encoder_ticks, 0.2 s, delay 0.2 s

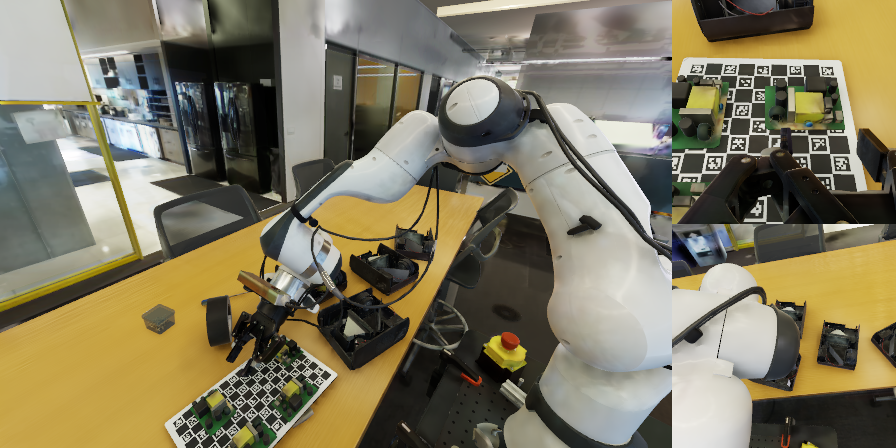R joints -27 46 43 -119 46 148 53, 531 288 68, -7 79 -60, 100 4 -6, 49. Camera 117 462 603, 59 -68 -42, -74 -67 4
1735,2566,2540,696,2574,3731,2651,49

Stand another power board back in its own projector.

1739,2588,2549,703,2584,3726,2641,49
